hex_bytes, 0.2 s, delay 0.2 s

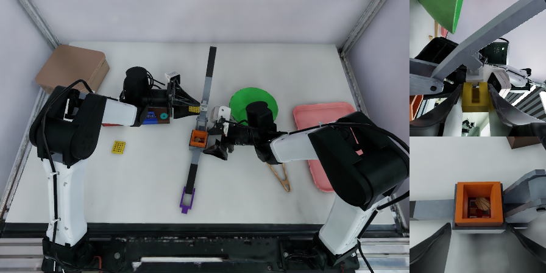R 21 680 323, -93 34 16, 17 0 98, 58. L -17 602 399, 100 7 3, 6 -95 30, 27. Camera 715, 1 90 44, 100 -2 0

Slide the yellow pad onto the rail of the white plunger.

800800800800800800821802800809800800800DB5
